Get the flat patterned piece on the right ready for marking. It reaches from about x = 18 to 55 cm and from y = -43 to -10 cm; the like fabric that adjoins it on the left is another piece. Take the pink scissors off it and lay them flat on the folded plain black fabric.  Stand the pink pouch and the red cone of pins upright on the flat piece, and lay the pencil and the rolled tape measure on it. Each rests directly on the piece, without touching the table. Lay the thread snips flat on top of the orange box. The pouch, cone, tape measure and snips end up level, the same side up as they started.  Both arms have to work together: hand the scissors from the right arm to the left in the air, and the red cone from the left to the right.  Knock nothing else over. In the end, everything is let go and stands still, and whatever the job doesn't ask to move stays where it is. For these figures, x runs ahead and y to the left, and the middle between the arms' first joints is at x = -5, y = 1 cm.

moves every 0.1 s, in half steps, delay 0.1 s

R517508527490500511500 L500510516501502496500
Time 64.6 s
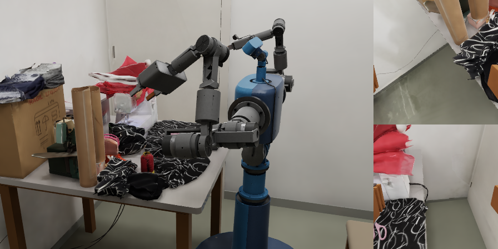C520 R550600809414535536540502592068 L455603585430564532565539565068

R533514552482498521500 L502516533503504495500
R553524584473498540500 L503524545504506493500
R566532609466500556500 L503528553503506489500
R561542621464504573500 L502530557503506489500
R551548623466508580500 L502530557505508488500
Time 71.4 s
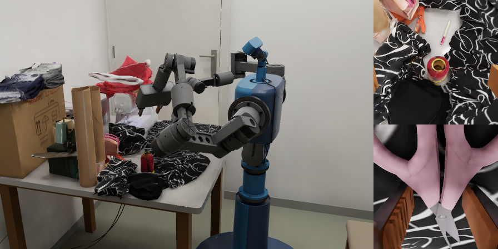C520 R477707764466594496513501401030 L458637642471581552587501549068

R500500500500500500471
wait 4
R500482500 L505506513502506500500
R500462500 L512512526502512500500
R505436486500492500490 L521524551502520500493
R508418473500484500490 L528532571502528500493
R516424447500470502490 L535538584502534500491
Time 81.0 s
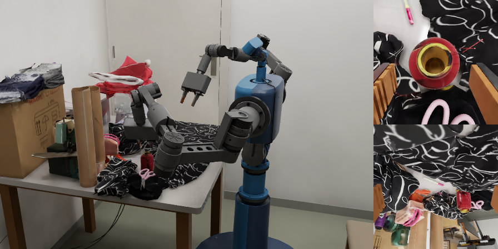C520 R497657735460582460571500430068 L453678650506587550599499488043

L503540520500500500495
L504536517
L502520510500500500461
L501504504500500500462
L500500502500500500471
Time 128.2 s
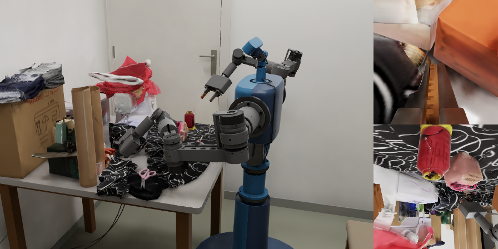C520 R525670803438565456559500419069 L412703670431572493483494598000

hold
hold
hold
hold
L498498492500498502500
L499494486
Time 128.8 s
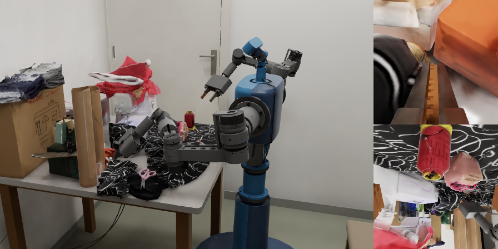C520 R525670803438565456559500419069 L412703670431572493483494598000

L488496484
L478500485
L485506491
L495510497
L500510500
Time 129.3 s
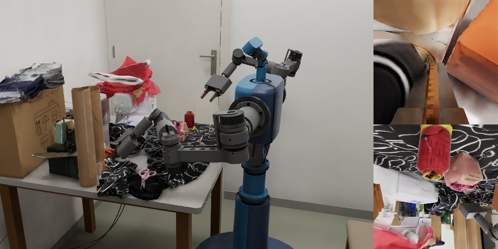C520 R525670803438565456559500419069 L409703667431572493483493598000

L500508500
L502506501
L503502503
L508500506
L513500509
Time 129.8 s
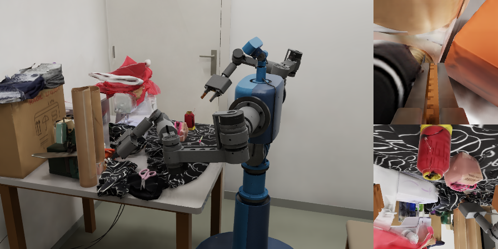C520 R525670803438565456559500419069 L409703667430571493483493598000

L515502513
L515502513
L514500513
L514500513
L508500508
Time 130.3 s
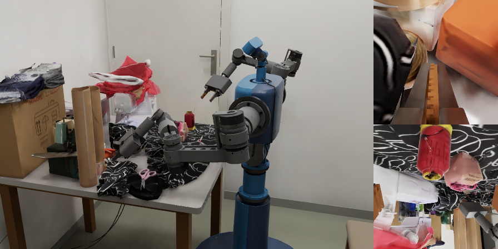C520 R525670803438565456559500419069 L412703670430571492482493598000

L503500503
hold
hold
L506504499498494500500
L510508500496488501500
L515510501496486501500
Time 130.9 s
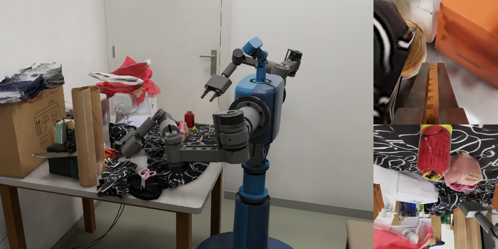C520 R525670803438565456559500419069 L414704670431571489479494598000

L516512500496486501500
L512512497498486500500
L507510494498486500500
L502510489498488500500
L500508490500490500500
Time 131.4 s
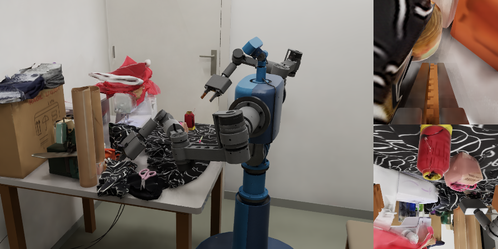C520 R525670803438565456559500419069 L416707669432571478466497594000

L491504488
L487502489
L492500494
hold
hold
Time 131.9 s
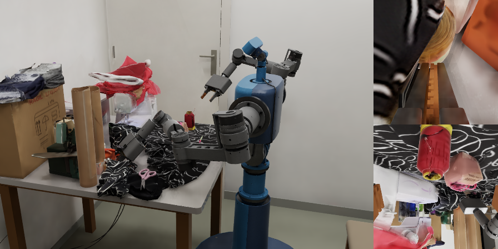C520 R525670803438565456559500419069 L415708667433570476463496593000

hold
L496500501
L494500501
L494500501
L492500502
L494500510
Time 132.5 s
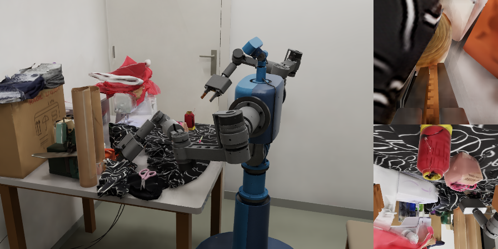C520 R525670803438565456559500419069 L413708666433570476463496593000

L495500514502502500500
L496500515502506500500
L496500515500508500500
L497500511500506500500
L498500509500504500500
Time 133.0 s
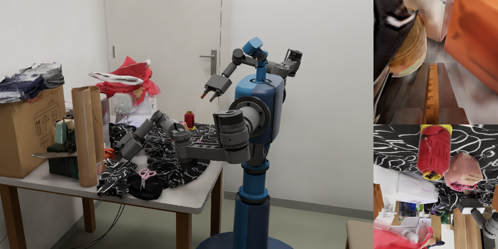C520 R525670803438565456559500419069 L412708669432570479466496594000

L499500504
hold
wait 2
L512486505
L523472509
L534460514500502500500
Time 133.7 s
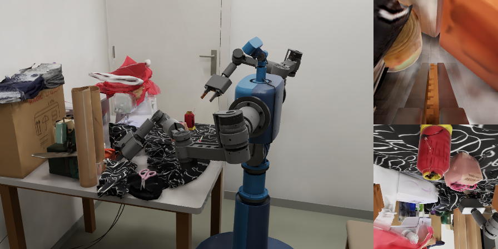C520 R525670803438565456559500419069 L414707671432571479468497595000

L541450517500504500500
L549448517497520497500
L558452519497534495500
L564452517497542495500
L569450520497548495500
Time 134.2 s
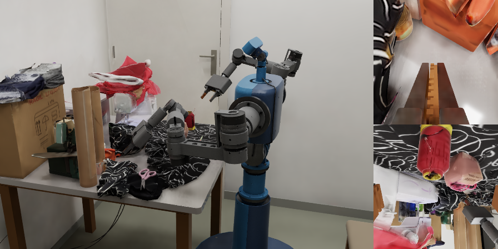C520 R525670803438565456559500419069 L428694677431572492486498599000

L571454522499552496514
L569460522499554496506
L567472523497558497500
L566480525497560497500
L566484525499558496506
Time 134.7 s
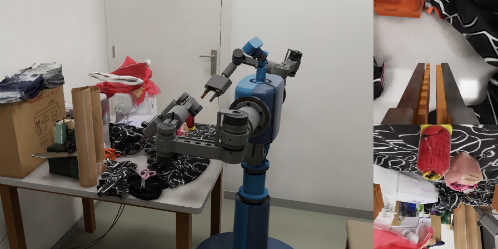C520 R525670803438565456559500419069 L447684683439575524537501593003

L566484525500558498507
L564486526500560498506
L566486525499560496500
L566486525499558496505
L568486527500558498505
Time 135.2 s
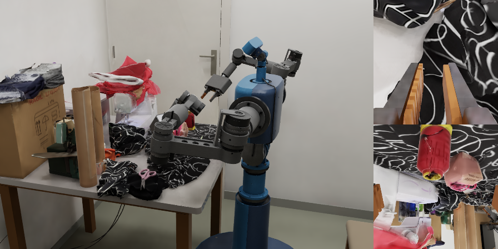C520 R525670803438565456559500419069 L465681691463577551582501557013

L573492538500554498505
L577496545499550496500
L582504556499544496505
L586510565500540498500
L590514575500536500500
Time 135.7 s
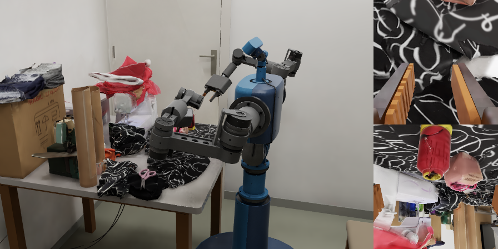C520 R525670803438565456559500419069 L484680702491578562599500513023

L593518578500530498500
L593520578498530499507
L591520579498530499507
L575532570498524500500
L558546562500516500500
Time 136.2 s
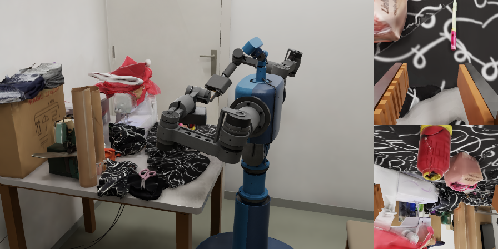C520 R525670803438565456559500419069 L507684722509579561599500485030

L535546543500508498500
L515540527
L503522512
L503506503
hold
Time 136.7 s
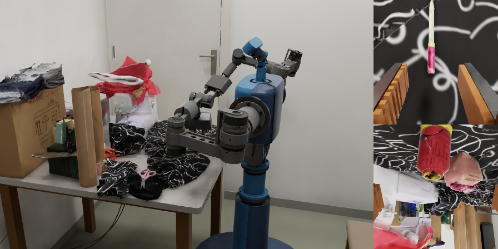C520 R525670803438565456559500419069 L514694730514579560598498480030

hold
L502516510500500500495
L503530522500500502495
L507542529500502502491
L506550534500502500491
L506544523500500498495
